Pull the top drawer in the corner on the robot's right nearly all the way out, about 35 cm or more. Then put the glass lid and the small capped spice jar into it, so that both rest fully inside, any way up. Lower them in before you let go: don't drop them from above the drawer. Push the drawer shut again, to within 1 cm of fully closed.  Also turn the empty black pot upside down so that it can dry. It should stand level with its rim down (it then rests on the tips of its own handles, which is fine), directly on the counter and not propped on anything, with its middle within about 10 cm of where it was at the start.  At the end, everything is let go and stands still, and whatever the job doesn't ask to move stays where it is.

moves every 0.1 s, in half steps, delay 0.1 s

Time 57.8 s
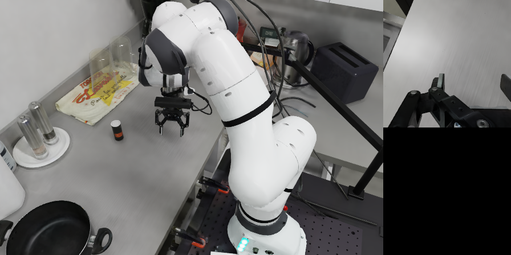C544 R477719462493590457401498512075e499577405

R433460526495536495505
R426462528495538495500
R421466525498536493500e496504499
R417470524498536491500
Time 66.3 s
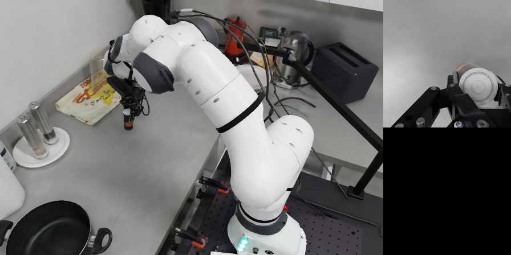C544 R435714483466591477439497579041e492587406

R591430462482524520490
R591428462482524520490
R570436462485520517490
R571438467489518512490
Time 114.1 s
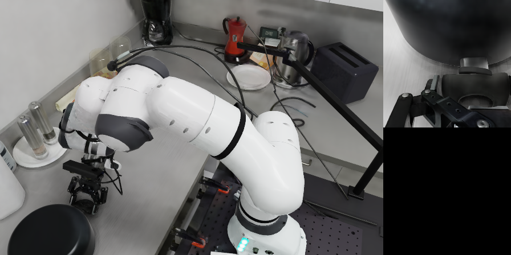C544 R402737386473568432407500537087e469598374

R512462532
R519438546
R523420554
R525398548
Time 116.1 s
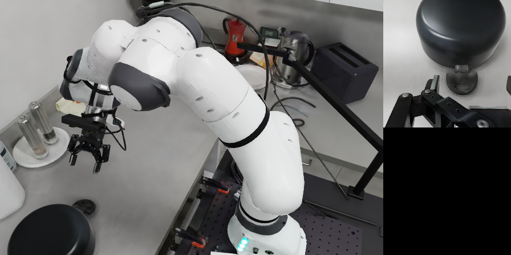C544 R409698401474569433407500537087e483572375

R496496501
hold
hold
hold
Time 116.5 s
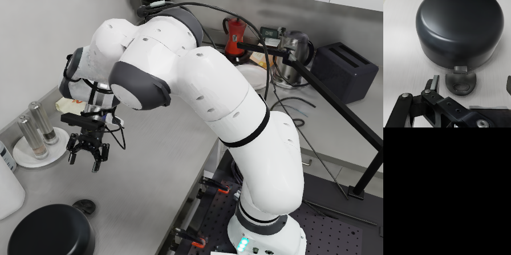C544 R408697401474569432407500536087e483572375

hold
hold
hold
hold
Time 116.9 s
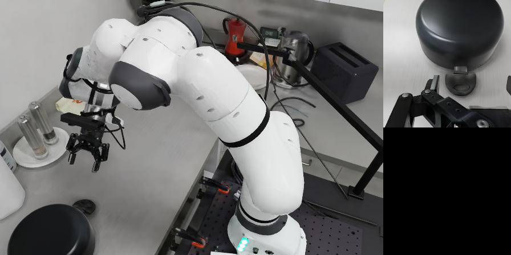C544 R408697401474569432407500536087e483572375

hold
hold
hold
hold
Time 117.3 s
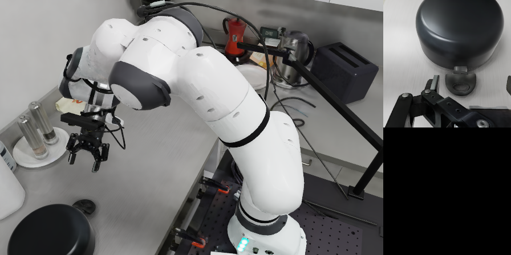C544 R408697401474569432407500536087e483572375

hold
hold
hold
hold
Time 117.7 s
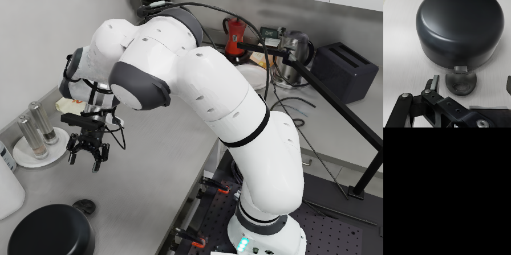C544 R408697401474569432407500536087e483572375

done
